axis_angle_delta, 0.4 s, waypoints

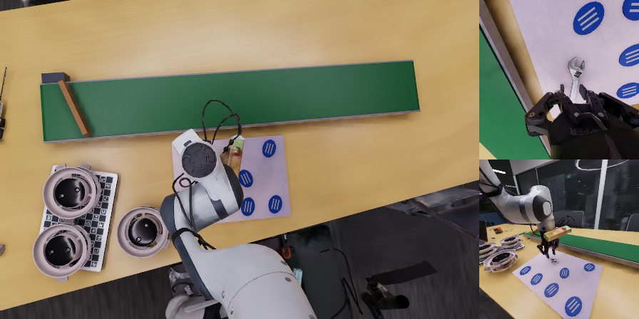R 497 199 23, 2 0 -100, -97 24 -2, 44. Camera 459 171 893, 5 -10 -99, -8 -99 9

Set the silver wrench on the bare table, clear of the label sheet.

position: -0.6 -0.1 -1.1; rotation: -0.13 0.59 -0.79 2.6; gripper: 4.4
